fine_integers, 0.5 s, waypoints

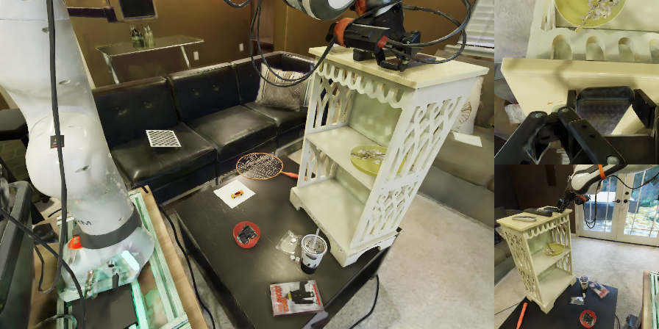R 719 -130 755, 62 -4 -78, 7 100 0, 57. Camera 83 -487 912, 41 70 -59, 86 -52 -2
71877,-12998,75462,844,24709,-326,5657

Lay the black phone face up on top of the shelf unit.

71890,-13073,75697,995,24611,-334,1591
